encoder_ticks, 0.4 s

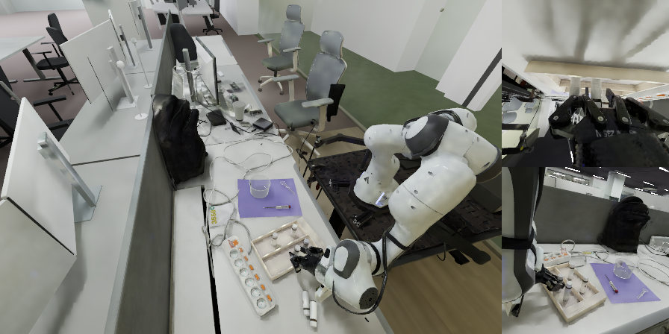R joints 69 45 -29 -116 -32 127 143, 461 179 50, 21 -76 -62, 96 27 0, 47. Camera 746 550 931, -18 -71 -68, -97 25 -1
2829,2565,1723,723,1688,3488,3674,47

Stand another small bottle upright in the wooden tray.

2838,2538,1722,724,1691,3458,3664,46
